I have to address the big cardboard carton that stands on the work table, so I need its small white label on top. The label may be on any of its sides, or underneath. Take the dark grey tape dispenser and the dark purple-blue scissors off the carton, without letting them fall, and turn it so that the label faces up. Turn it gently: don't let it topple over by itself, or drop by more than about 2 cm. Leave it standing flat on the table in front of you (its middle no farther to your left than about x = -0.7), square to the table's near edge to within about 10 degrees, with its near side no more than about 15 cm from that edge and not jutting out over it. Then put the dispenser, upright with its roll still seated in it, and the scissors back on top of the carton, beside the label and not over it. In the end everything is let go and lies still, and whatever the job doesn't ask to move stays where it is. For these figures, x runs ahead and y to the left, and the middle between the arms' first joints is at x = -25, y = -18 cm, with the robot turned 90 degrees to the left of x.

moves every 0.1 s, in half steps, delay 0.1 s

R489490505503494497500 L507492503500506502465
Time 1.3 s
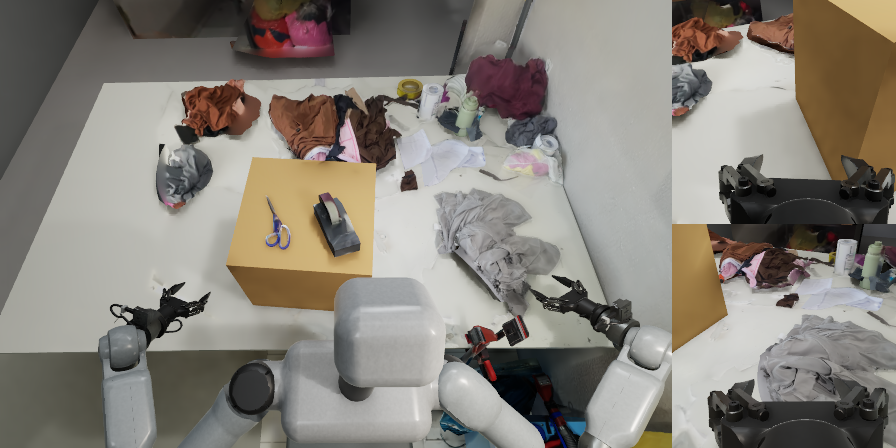C560 R653768353460557572588501548090e628747227 L391770351527560575594501465089e397738212

R480478509508490492500 L511486504501512506465
R454450531522480487500e508478500 L524470505505524511474e477448507
R436428550531472482500e514478507 L534456506508534515492e472440513
R423422557533468482500 L542448504510540516500
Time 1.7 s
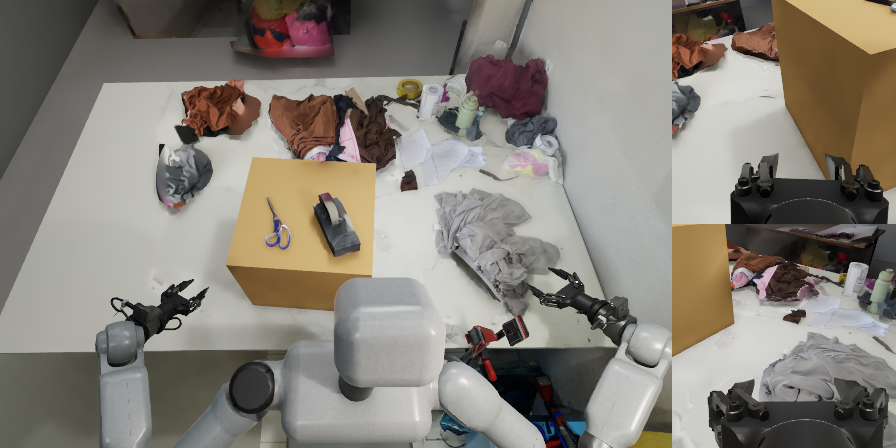C560 R646761358457552574582489556090e629746227 L395765352534559573588507453055e395733214

R418412563537468483500 L545442506512542516500
R414406561538466485500 L549438507514540515500
R411404558538464485500e534484547 L552434510518540514500
R405406551537462483500e536472549 L557426515522540513500
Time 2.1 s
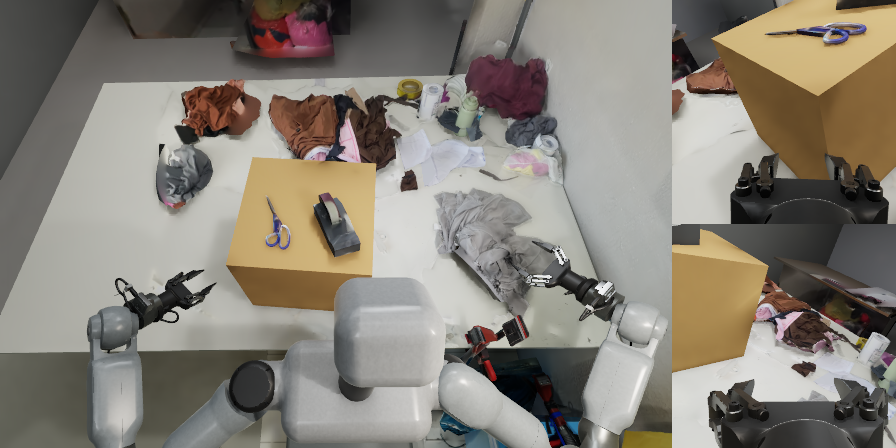C560 R630743369445538574565464567090e634746235 L406753353549557566569521430055e388729220

R403414541532464480500 L558422521524538515500
R396418531532462478500 L565420530526536514500
R392418523533462476500 L569420539528534514500
R390430514532462472500 L569430549529532518500
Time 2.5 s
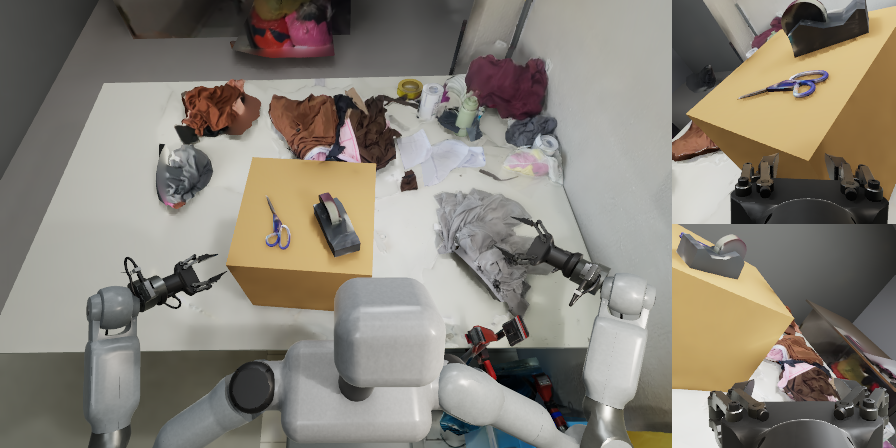C560 R611726377431530566540440569090e640742245 L419738359560552560545541420055e381730230

R389438508532462470500 L567440556530530522500e459482580
R389448502531464468500e523464552 L561456558527528527500e461476587
R390456495531466466500e520462551 L553472557521526530500
R393470490529470464500 L545482551516526533500
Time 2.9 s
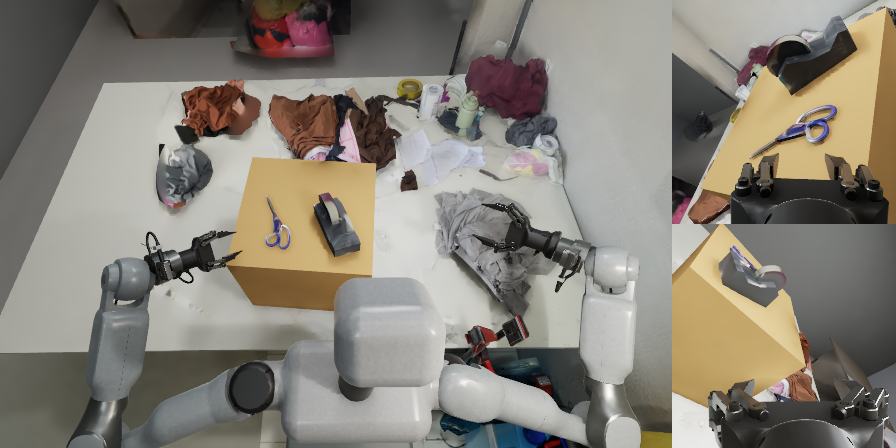C560 R590714378422532554508419559090e645736256 L432727370564551557518562423055e373727247

R392474488528470463500 L540488546513526536500
R394478486528470461500 L533494537509524539500
R396482486529472458500 L530496532505524540500
R398490485527474459500 L527494527503524538500
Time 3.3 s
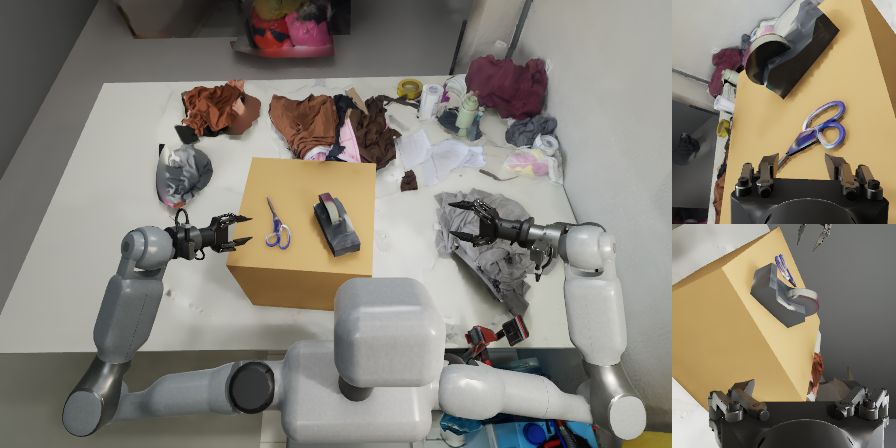C560 R569710376423543546475412540090e648730268 L440726379558564550486568428055e368722269

R399494483527474457500 L524494525501524539500
R402500484526474455500 L521496520499522537500
R404502484526474455500 L518496516498520533500
R408504485524476453500 L513496513497518531500
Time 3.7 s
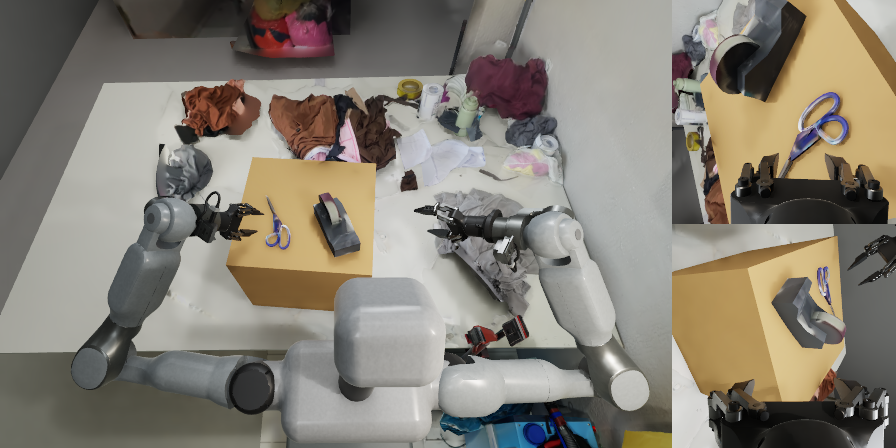C560 R551710374431558543444419518090e649720282 L444726383545579540456559433055e369716289

R408504487524476453500 L513498511495518532500
R411504488524474453500 L508498508493518532500
R413508490521474452500 L506498509493516532500
R414506492521474452500 L506498509492518535500
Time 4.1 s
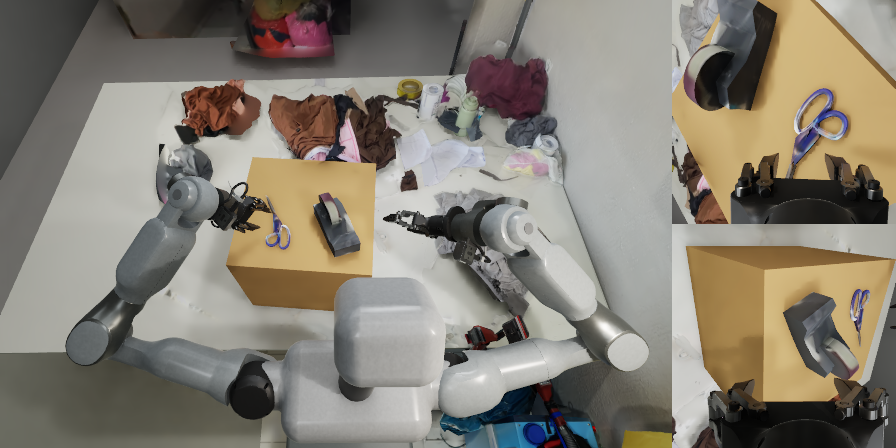C560 R534711372446572544419441496090e644705299 L448726385531589532435545439055e374698298

R414504492519474450500 L510498508491522539500
R417504495517474451500e415370567 L506498509489520540500
R416504499518472453500e403364550 L508500508489522540500
R421506506518474455500 L507506511490522535500
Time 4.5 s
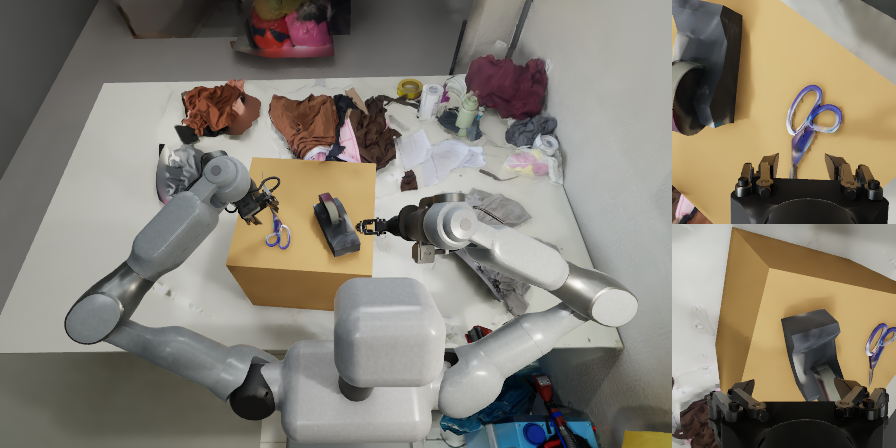C560 R518713371463581545407472475090e630684316 L451726386510597522416520449055e385675303

R422510508515474459500 L509510510489520531500e578416518
R436526515510480471500e415424522 L507524513493514522500e563440514
R448540523506488480500e434442507 L508532515497512515500
R476534522504496489500 L500532508498506509500
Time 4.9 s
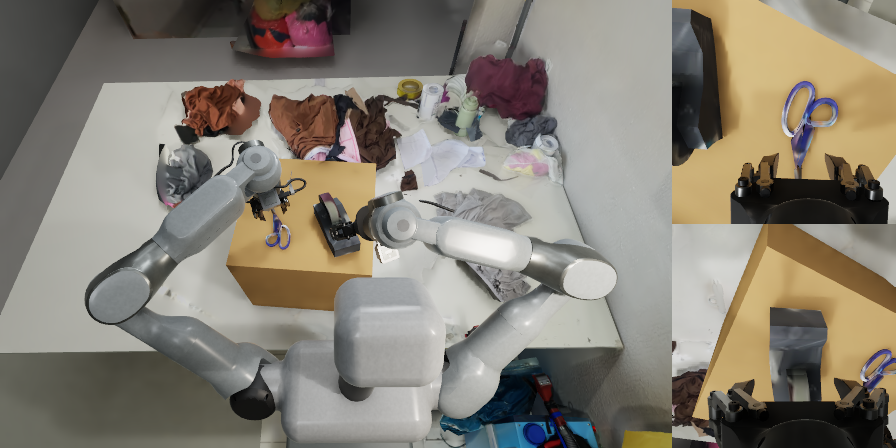C560 R504717374476584548409497459090e614667322 L453729389494598516408501461054e399660307

R486526511 L501528504e521478495
R495514505e494488491 L499516502e518478488
R498508500e495486487 L496502499
hold
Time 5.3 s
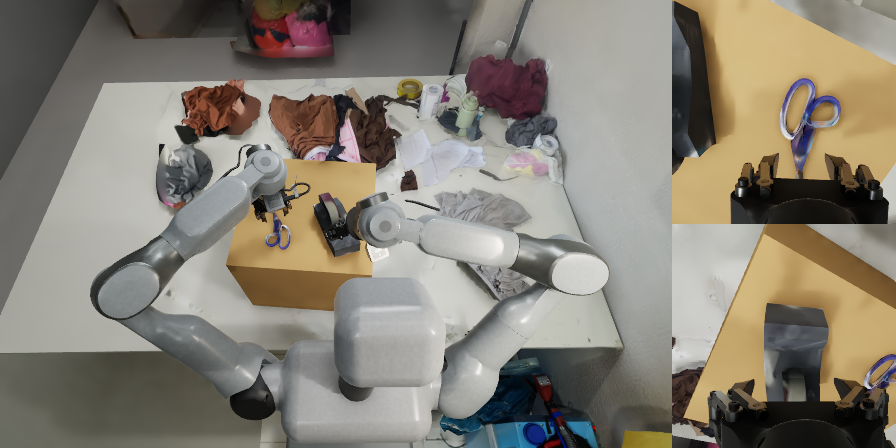C560 R502721376477584549409500458090e610663323 L453733390491598516407498462054e403657307

hold
hold
hold
R494518508500506498500 L501510498502504500500
R487536515500512498500 L501520498502506500500
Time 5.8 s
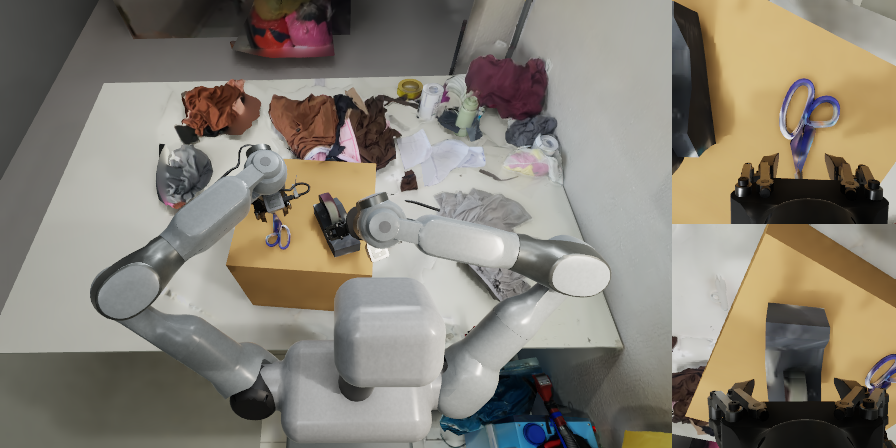C560 R502721377478584549409501459090e609662322 L453733390491598516407498463054e403657307

R484550520500506498500 L498528499e510488491
R485556524e480494511 L497532503e517482494
R491550523e483492506 L492524502
R498538519 L496520501
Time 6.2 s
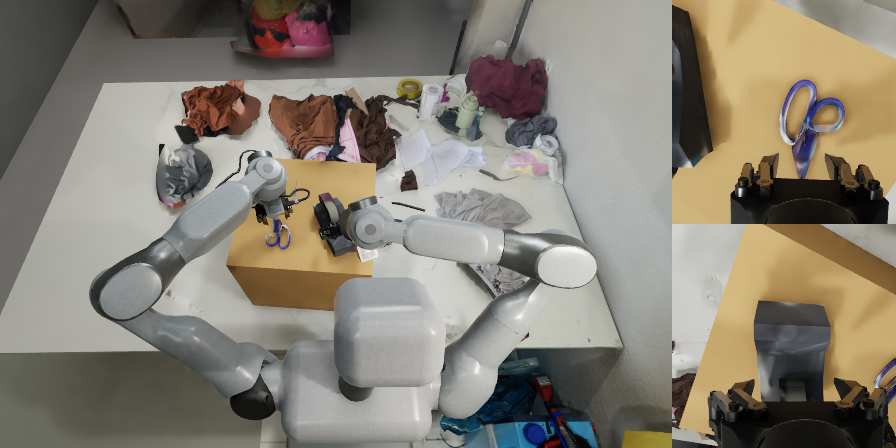C560 R498730381480584550408501462090e605661325 L453738390492598517407499465054e404655306

R495530515 L499518502
R495532514 L498520500e512490499
R495528512 L498520500e514488499
R496526509 L496516501
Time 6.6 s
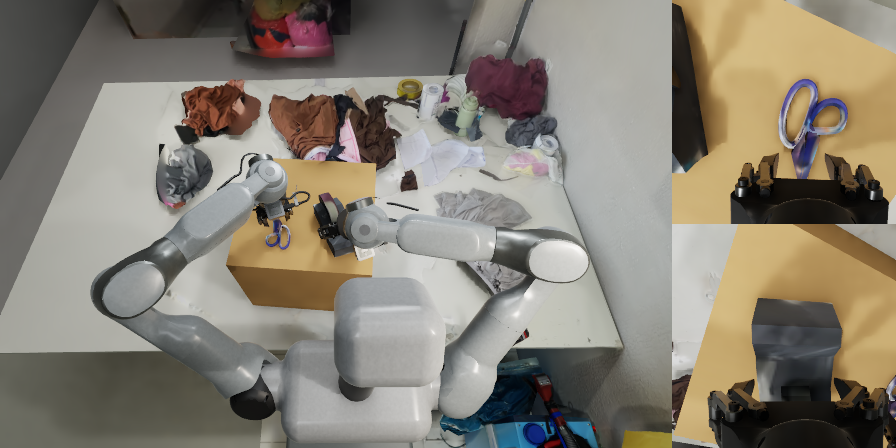C560 R497735385481584550408501462090e603662327 L453742390492598517407499465054e405655306

R497518507 L496514501
R497514505 L498516500
R499508502 L498512500
R500504500 L498508499
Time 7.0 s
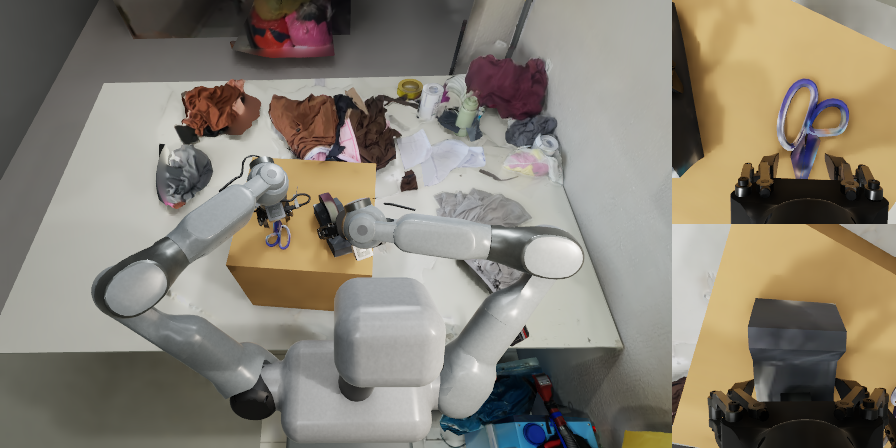C560 R497739386481584550408501462090e602663329 L453744391492598517406498465054e405654306

L498506499
L498506499
L498506499
L498504499
L498504500
L500504500
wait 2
R500500500500502500460 L498500499498500500460
R500500500500502500460 L498500499498500500460
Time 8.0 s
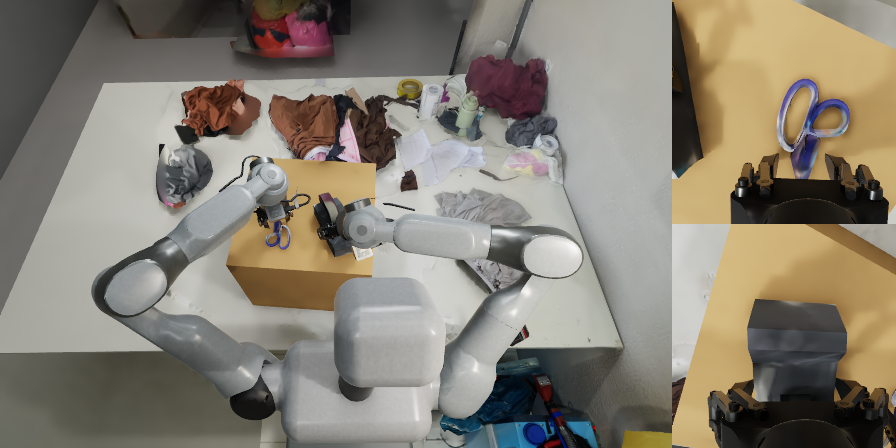C560 R497739386481584550407501462085e602663329 L453744391492598517407499465050e405654306

R502500501500500500460 L500502498498500500460
R502500501500500500460 L500502498498500500473
R502500501500500500460 L500502498500500500473
L500502498500500500473
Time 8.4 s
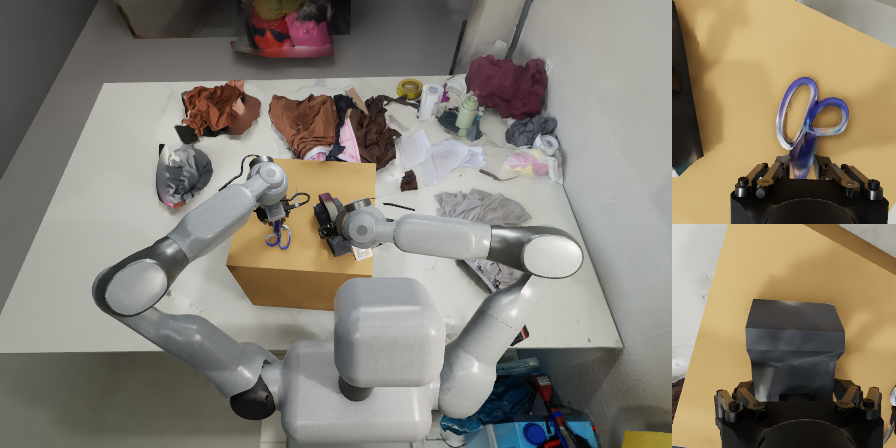C560 R497739386480584550407501462081e602663329 L453744391492598517407499464028e405654306

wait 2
R500492502 L500490498
R500482502 L500480498
R500462502 L500460500
R500440502 L501442506
R492432508 L502442508e520476479
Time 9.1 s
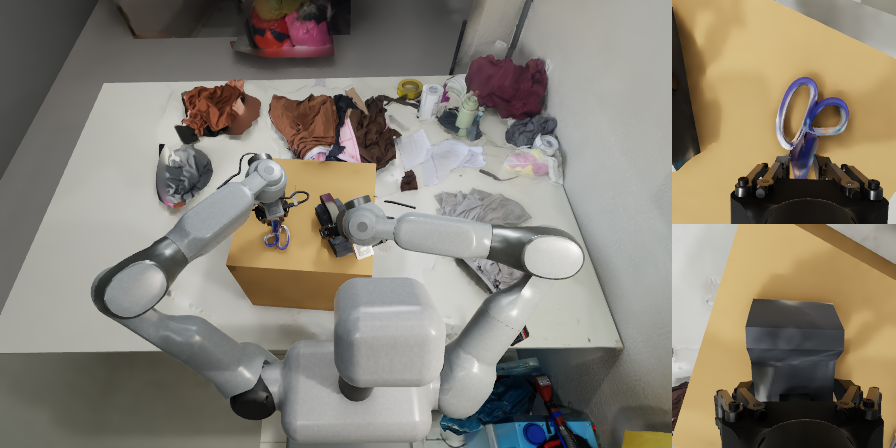C560 R498737384482586547408502462081e602662329 L452740390492599515407498465028e406653305

R488432511507502504490 L502452508e520478481
R490456509505500503490 L501472506
R490470509505500505490 L501486506
R491478506503500505490 L500492502
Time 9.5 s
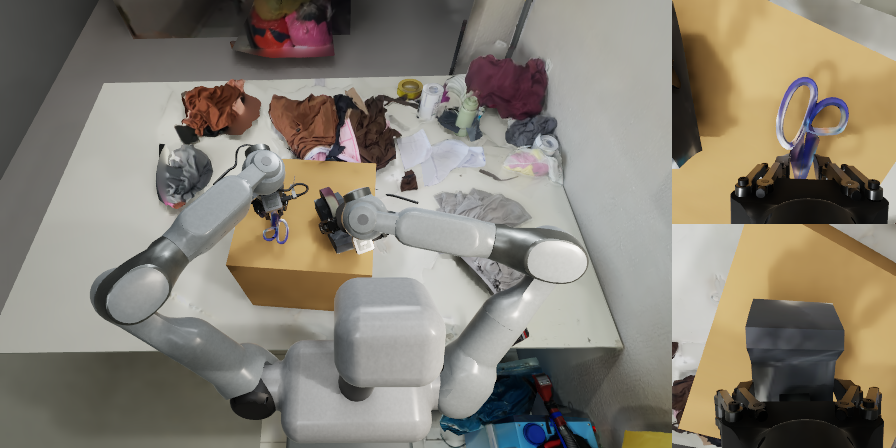C560 R498731385483586548407502462081e601660326 L452734390492598516406498465028e408650303

R493478506e500492490 L500492502
R493478506e500492490 L501492504
R494478508505502503490 L501492504
R493486506 L500494502
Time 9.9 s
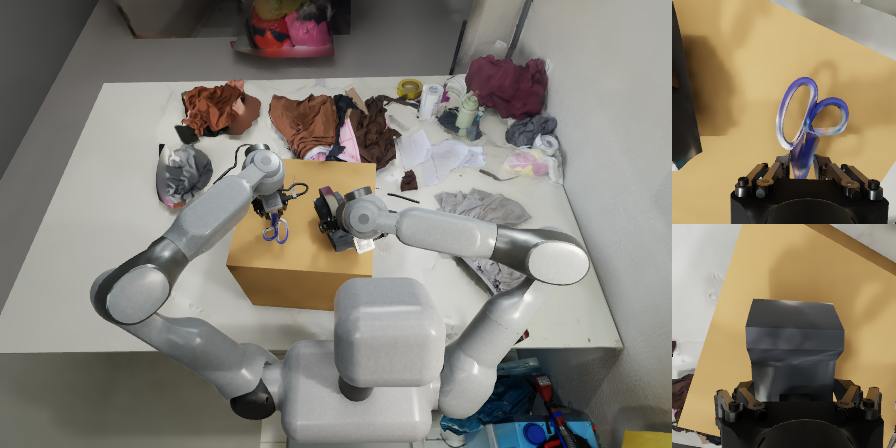C560 R497730385482585549407502462081e601659326 L452734390492598516407498464028e409650303

R495490503 L502496500
R499494502
R499496502
hold
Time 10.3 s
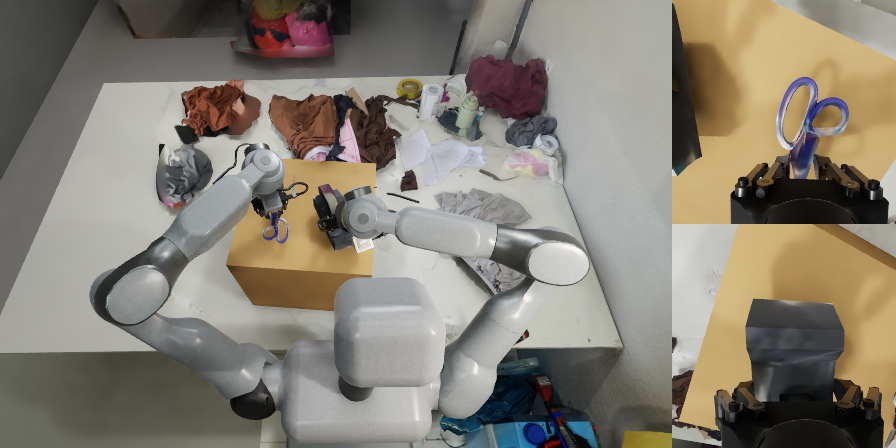C560 R497728386481585550407501462081e601659325 L452733391492598517407499464028e408650302

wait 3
R517500502500504500490 L480500503500496500490
R536500506500510500490 L462500505500492500490
R579508512500526500490 L415502514500484500490
R607512516500538500490 L381504520500478500490
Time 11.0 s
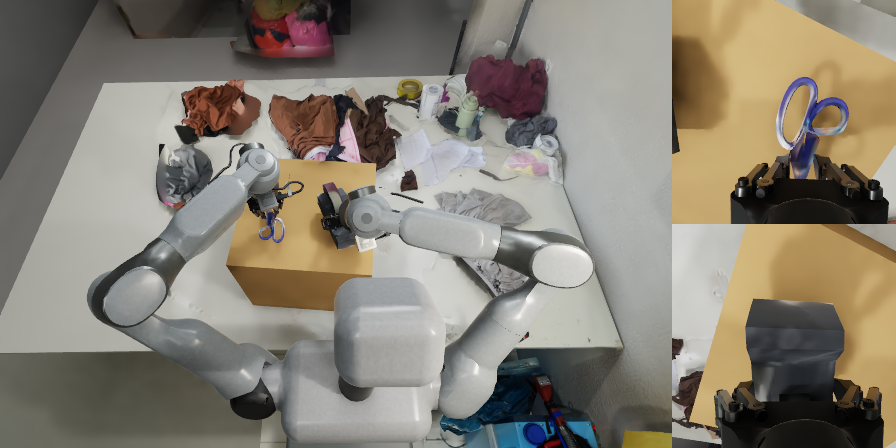C560 R502728387484584551405501468081e603659323 L447733391491598516408498461028e406652302

R627516517500546498490e539490448 L361506523500472498490
R627516517500548500490e532486443 L360504523500472500490
R630526519500548500490 L357510521500470500490e474518488
R627538517500546500490 L359518519500470500490e480516492
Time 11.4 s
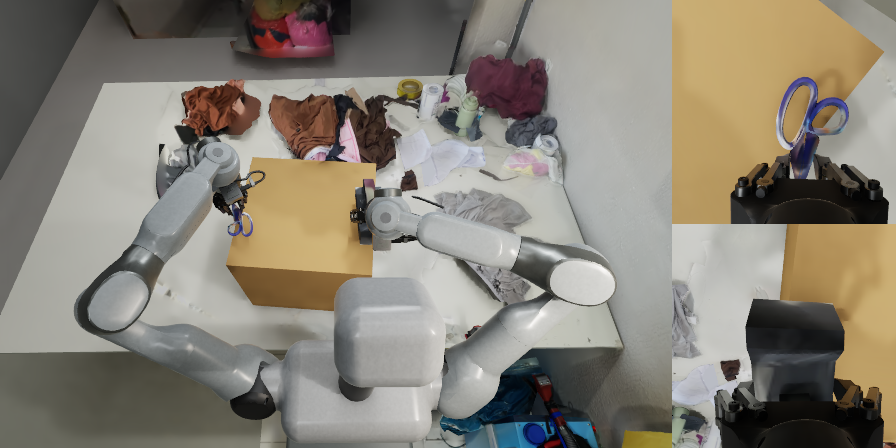C560 R525731391501584554400501500081e610658315 L420734395489598514416498445028e398657299

R614564514498542499490e517500475 L362538516502470500490
R602580513498538499490e504494483 L368554515501468498490
R584598509497532497490 L383584509498468499490
R569612504497526497490 L393600509498470500490
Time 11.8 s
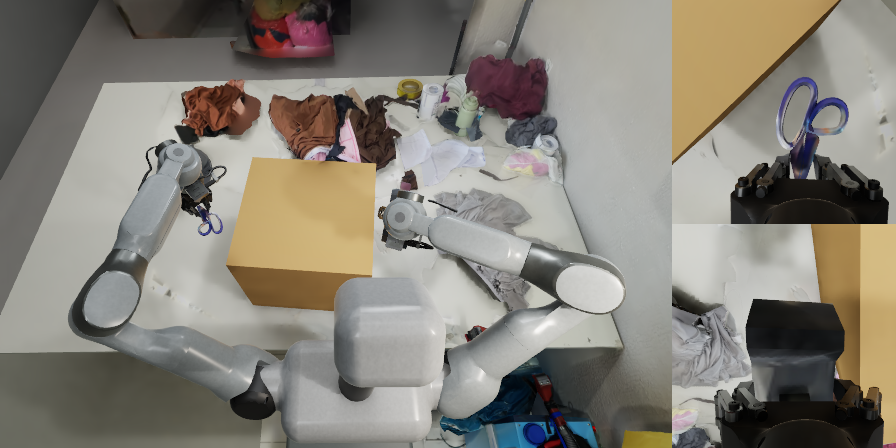C560 R547743396516584552405500530081e613659312 L393742398486598512430499428028e393662299

R549630499496520499490 L417620503498472499490
R540636495496516499490e485520549 L432630500498474499490
R531638493495510497490e482526556 L451640493498476500490
R533638490495506495490 L460644489498478500490
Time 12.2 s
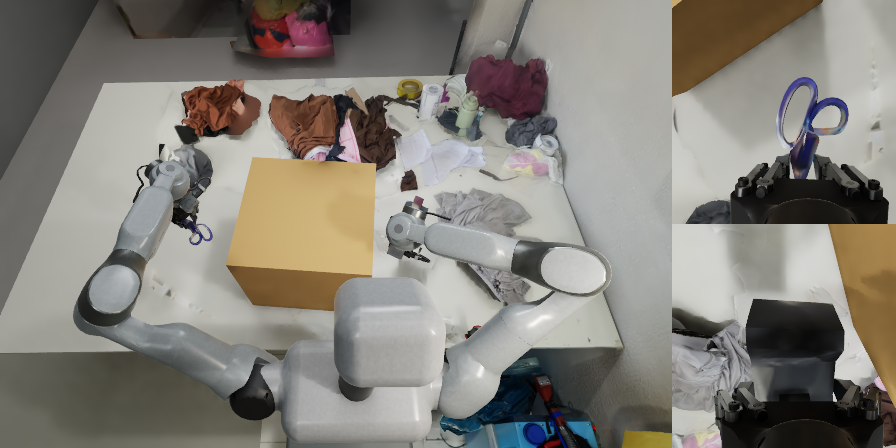C560 R556766398523584549410499544081e612663319 L378765400484598510446499416028e388671305

R530640487495504497490 L476646485498482499490
R529642485493504497490 L484648483498482499490
R524642482493502497490 L500648482496484501490
R521640485 L509648479496484501490
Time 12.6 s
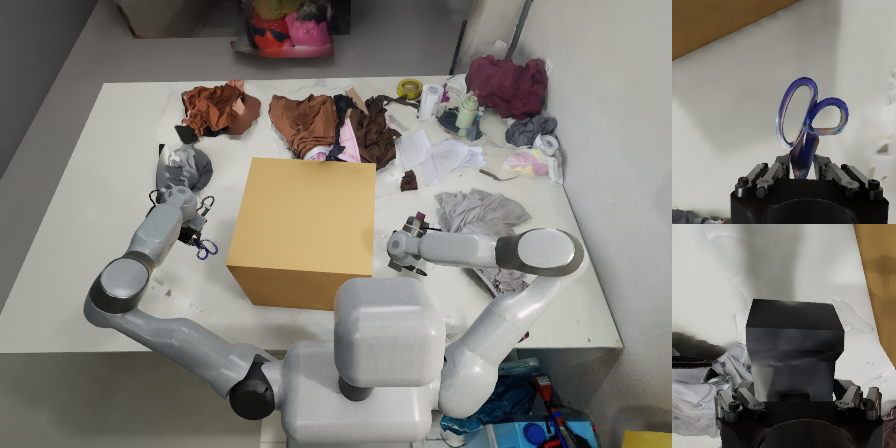C560 R562791399526584548412500547081e610672331 L373794399483598507458500409028e386681312

R515634484e492580562 L522638480498488500490e493564541
R512628481e493586557 L526628481498490499490e495564538
R504614481 L527612485
R500600482 L522596489
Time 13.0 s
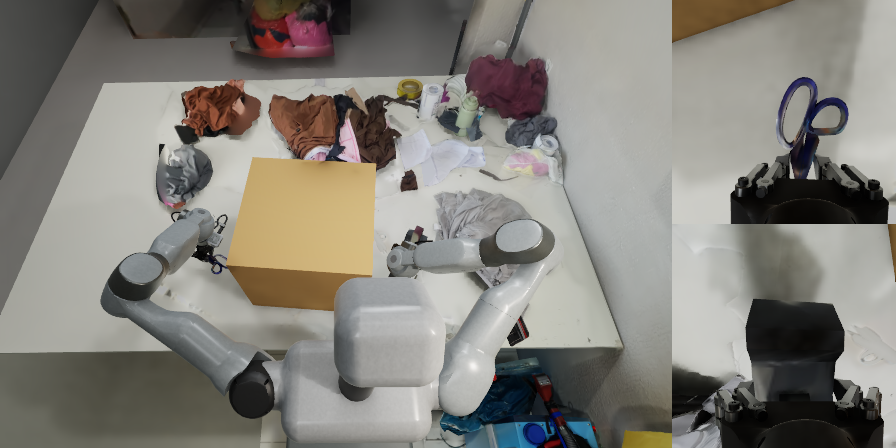C560 R564815399526584548412500548081e608685342 L377820396483598505466499406028e386692320

R499578486 L513576495
R501564485 L503562495
R501542487e507540511 L498540499
R501528487e513534503 L498526499
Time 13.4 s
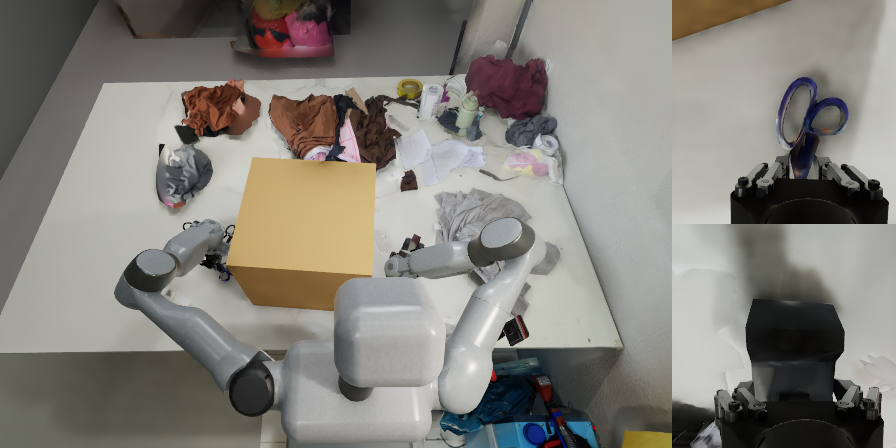C560 R564828398527584547412501547081e605695348 L380834395483598505467499406028e387698326

R497524488 L498516500
R497522488 L498512499
R498514490498498500514 L500508500500500500527
R496508491498498500509 L500504500500500500527
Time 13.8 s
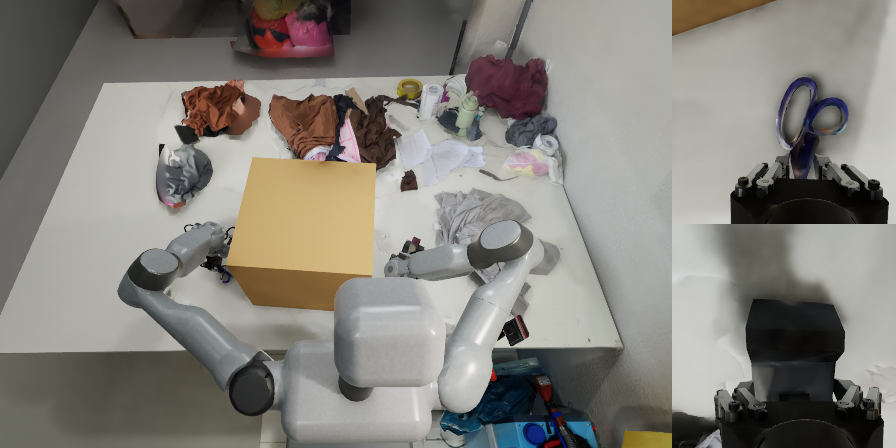C560 R565831398527584547412501548081e606699349 L380837395483598504467498406029e388700328

R496506491498498500508 L500504500500500500524
R499508486 L498504499500498500507
R500510484
R500510484
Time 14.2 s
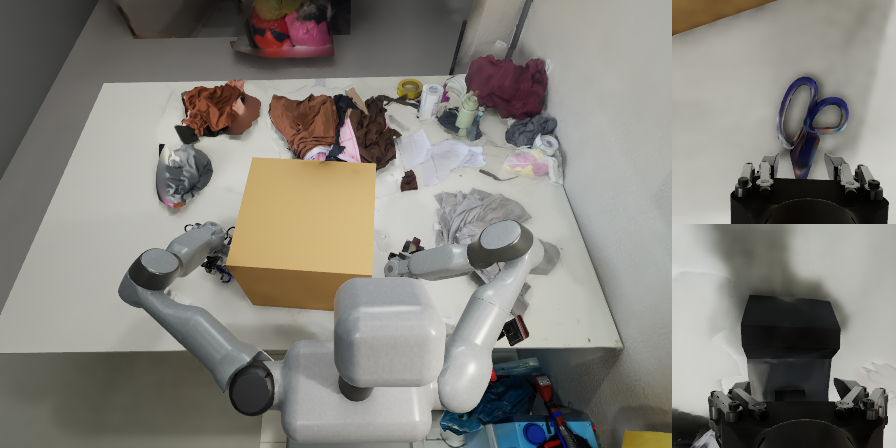C560 R564831399526584548412501547089e606699349 L380837395483598504467498406053e388700328

R500510484
R501508485
R502506491
R501504496
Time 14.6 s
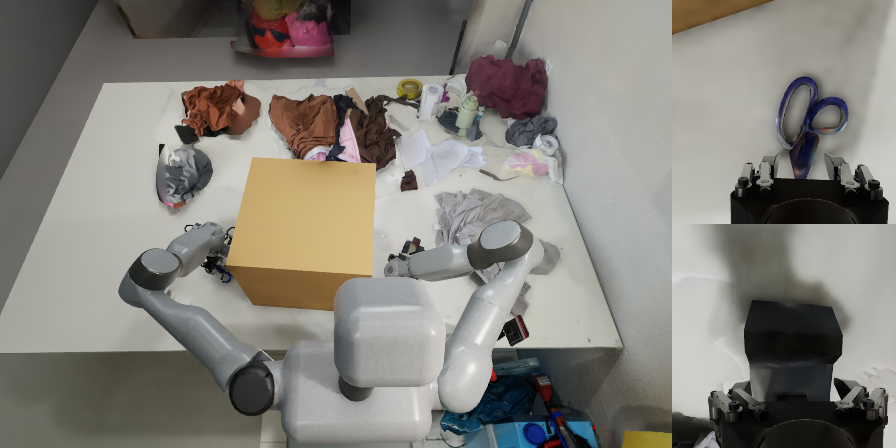C560 R564832397526584547412501547089e606700349 L379837395483598504467498406053e388701328

hold
hold
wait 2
R496484491 L502488500
R492468481 L504476499
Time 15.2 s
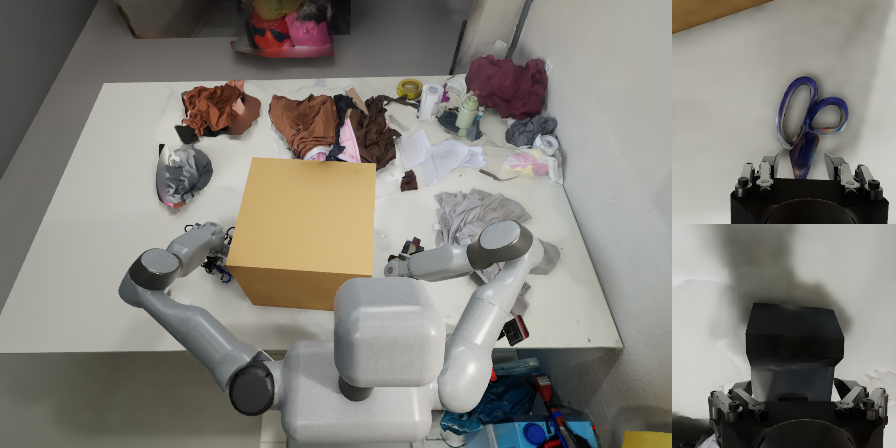C560 R564832396526584547412502547089e606699349 L380837395483598504467498406053e388700327

R477430464 L512450507503500495460
R468398452e525452467 L519434512504498491460
R473386480503478503460e557442435 L527440537510494481460
R487390513503458505460 L532456556514492474476
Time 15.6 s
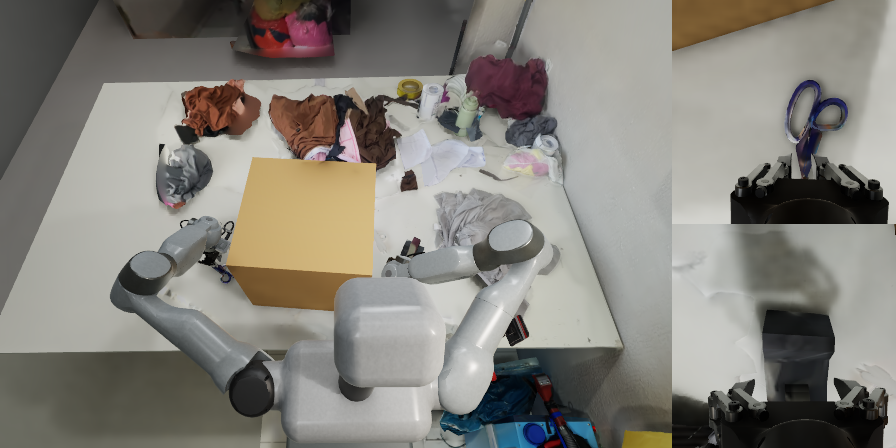C560 R560818388525585546410503544084e610692343 L383828397488599506469502405017e386697324

R512408540507454503460 L528470565516490472490
R519424555507452503460 L529476569516490472500
R522442558504452499460 L532482564513490470500
R520446567506452499466 L536480565513490470500
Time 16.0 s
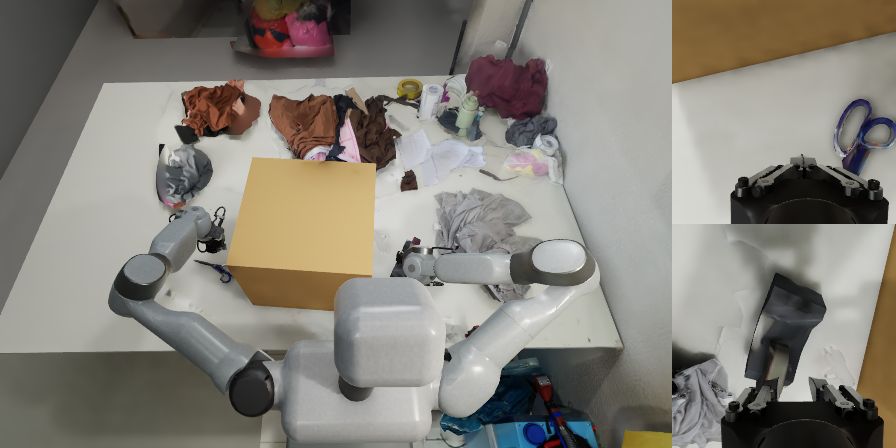C560 R559803394505585553400502507027e623682326 L391822410509598517477518404000e384699322

R506460570507452496482e532502453 L538478567516492472500
R499470574509452494500e516506480 L545478568516494472500
R477496575506450492500 L544478566513494470500
R465516578506450490500 L543476568513494470500
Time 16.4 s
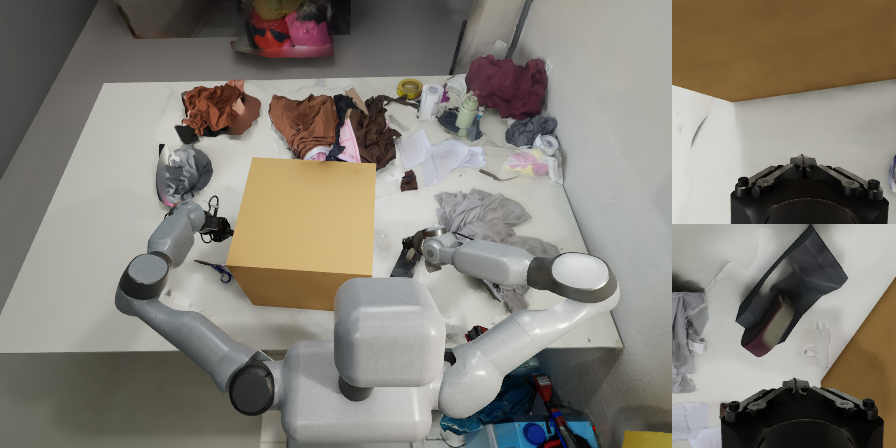C560 R558797407487583554405506468000e627682319 L400817423529591528488532406000e385704324

R451540577507448486500 L535476568514494472500e506540517
R443552579507448486500 L532478564514494472500e506544517
R447548572508446490500 L530480559513494470500
R459538571508446492500 L528482557513494470500
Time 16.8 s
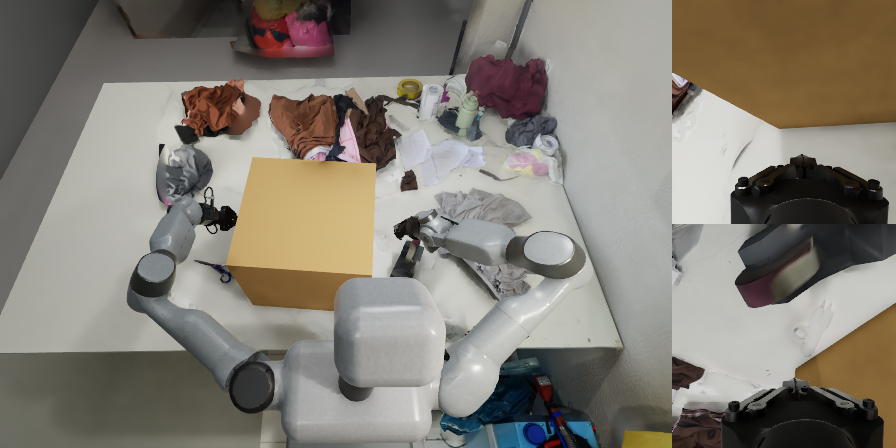C560 R548803422472581551425515435000e618683332 L409812437547579538501543410000e386711328

R469524561508450490500 L531484552512492473500
R472514556508454490500 L537488545511492475500
R463504544506466492500 L542492529508496484500
R459502536505476495500 L542498513504498491500
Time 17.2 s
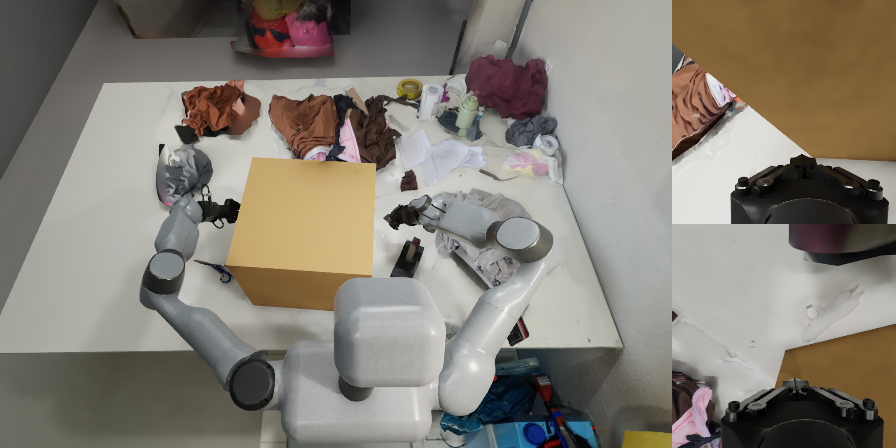C560 R541808433460581543453522415000e608686342 L416808446559565547515549414000e389718332

R458500520503484497500 L533498502e494512493
R470500511502494500500 L526500498e492512492
R484500504 L512500497
R495498503 L506500499
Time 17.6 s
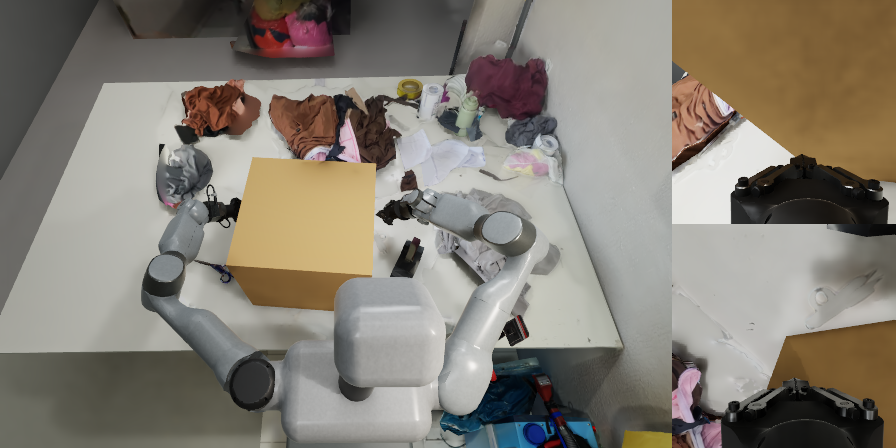C560 R534808436457581540461524411000e602688347 L422808448561563549517550415000e388720331

R499496502
R498496500
R499496502
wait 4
R488496501 L514498497
R473494500 L527496494
R463494499 L536492496502504500500
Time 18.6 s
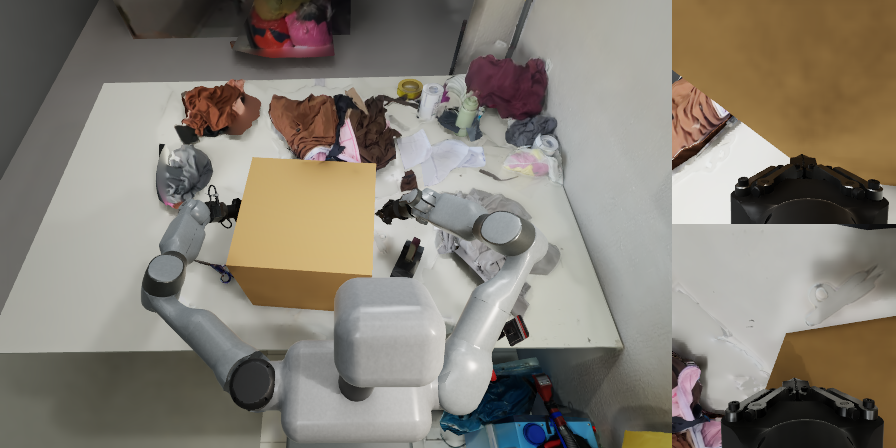C560 R533807437457581541461524411000e602688347 L423809447561563548516549415000e388720331

R461494493500496502500 L538492495501506498500
R461494491501496504500 L546492493501506496500
R457492492499494504500 L550492494501506496500
R444488489499494506500 L562492492501510494500
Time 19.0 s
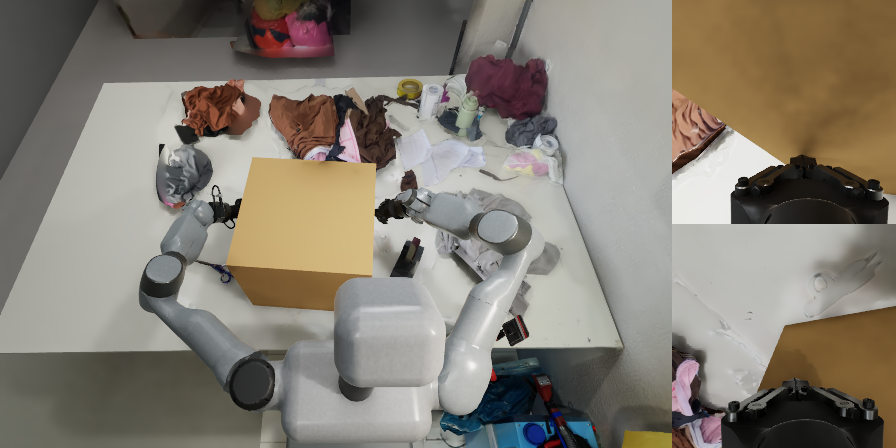C560 R530807437458581541461525411000e600687348 L426808447560563549516550415000e387719330

R433484487500492508500 L574490491500512492500e503510505
R431484486500490510500 L578490490500514492500e503512505
R429452494503488514500 L579458496502514489500
R425422503506486517500 L580426500503514487500
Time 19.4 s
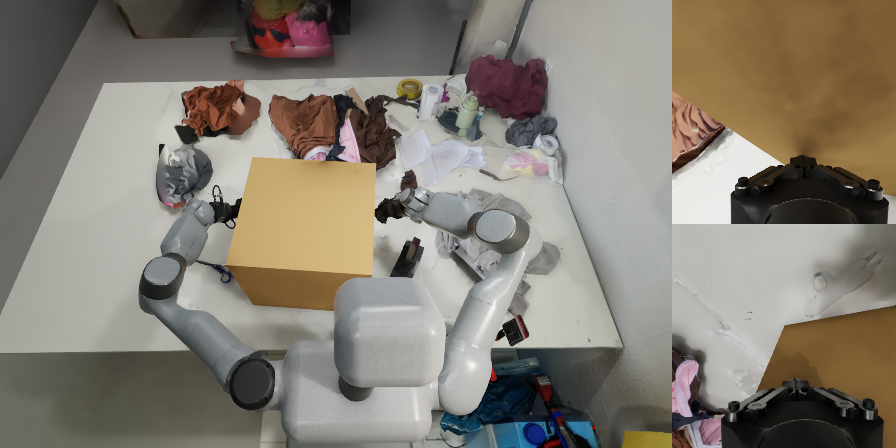C560 R529807437459581541461525411000e599687348 L426808447560564548516550415000e387720329

R423404506507484519500 L579408502505514486500
R425396512507484521500 L578400506507512486500
R426400507507484521500 L579404502507512486500
R425402505507484519500 L578404500507514486500
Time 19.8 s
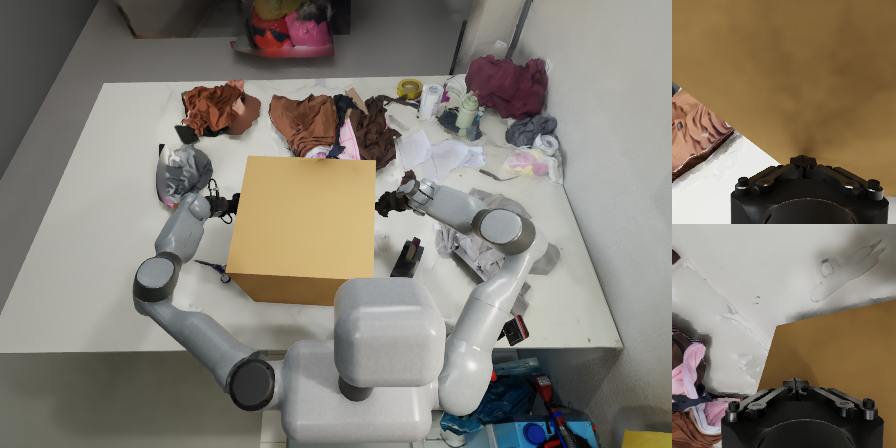C560 R529797439454580540463524410000e600684346 L425798447560564548517549415000e385717327

R425402503507482519500 L578404500505514486500
R425400503507482519500 L577404502505514486500
R426400501507484519500 L577404502507514486500e500488500
R426400499507484519500 L575404503507514486500e500490500
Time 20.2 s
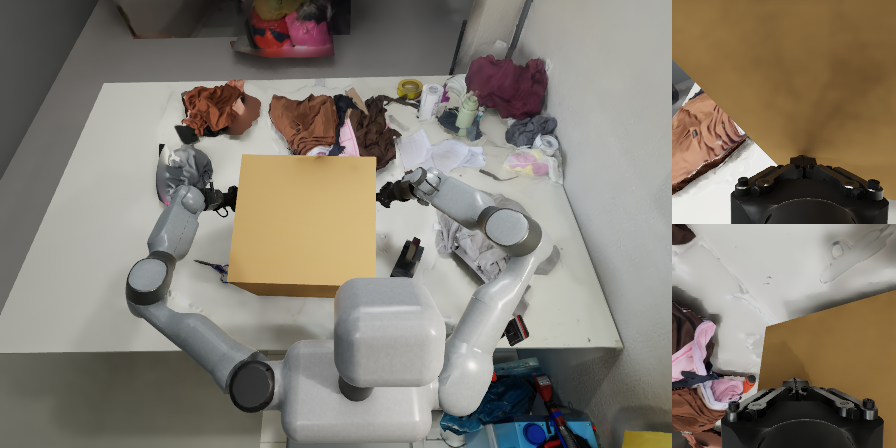C560 R528786442449577539466523409000e602681344 L425787447561562548518549414000e384713325

R426402499507482519500 L572404501507514486500
R428402499507482519500 L570404502505514488500
R427400497507482519500 L566402503505514488500
R429400494507482519500 L565402505507514488500
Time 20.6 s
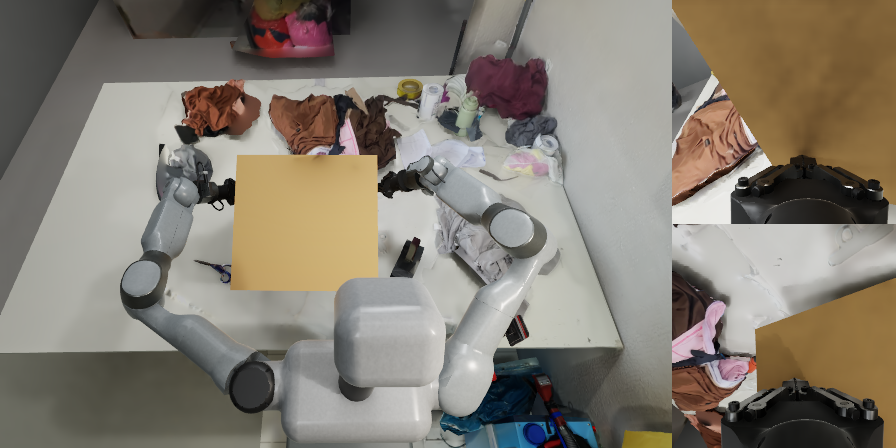C560 R528775444445574538469523408000e602679342 L424776447563561548518548414000e383711323

R431402496507484519500 L563404506507514488500
R433404493505484519500 L563406504505512488500
R433404495505484519500 L561404506505512488500
R435404495504484518500 L561404506508512490500
